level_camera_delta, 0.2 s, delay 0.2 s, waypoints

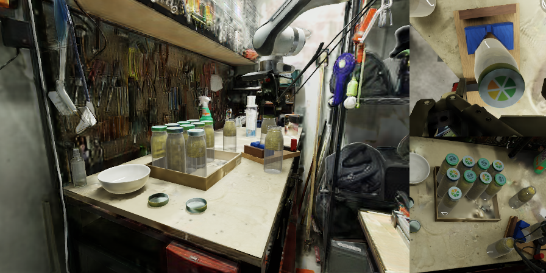R 265 83 850, -1 100 0, -42 0 91, 87. Camera 262, 0 19 98, 100 1 0

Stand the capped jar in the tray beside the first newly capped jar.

R499500500500501499457
